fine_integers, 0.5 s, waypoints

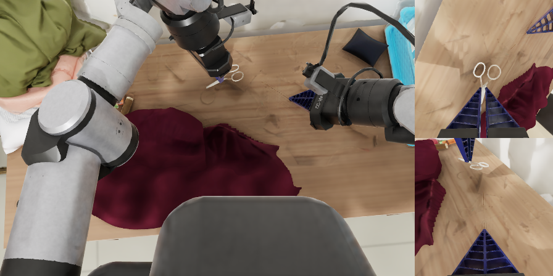R 419 -160 30, 31 69 -66, 91 -42 -1, 0. L 458 1 63, -15 -30 -94, -78 -55 30, 9. Camera 119 1 862, 25 3 -97, 0 -100 -3
41905,-15974,3013,-21132,-13535,-9544,20,45799,74,6296,25035,-12514,51,944

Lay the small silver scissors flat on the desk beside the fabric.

42237,-15424,3082,-21126,-13569,-9553,0,44414,-3144,6036,25804,-6989,-261,452
